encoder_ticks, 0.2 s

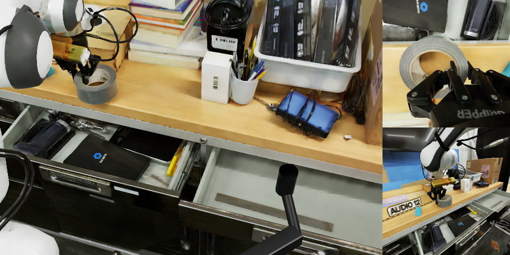R joints 4 13 12 -111 -4 126 17, 590 154 379, 0 1 -100, 0 100 1, 22. Camera -283 -451 1204, 67 22 -70, 31 -95 0
2089,2200,2181,783,1999,3484,2242,22

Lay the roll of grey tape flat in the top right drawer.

2089,2151,2184,774,2007,3442,2241,0
